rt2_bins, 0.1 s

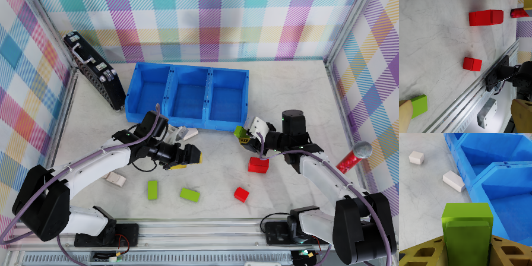R 286 -144 147, 47 75 -47, 88 -42 22, 31. L 194 29 137, -6 -77 -64, -17 -62 76, 85. Camera -165 -12 950, 50 1 -87, -1 -100 -2

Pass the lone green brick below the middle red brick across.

0 130 120 125 114 131 128 255 123 128 124 141 125 125 27
